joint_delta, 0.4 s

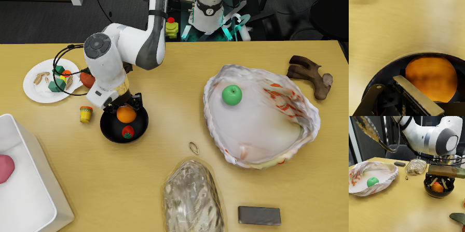R joints -48 33 21 -102 -14 133 -31, 570 -316 47, 0 4 -100, -17 99 3, 65. Camera 985 -129 818, -47 -1 -88, -3 100 0

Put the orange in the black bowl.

R515509489512480505517460
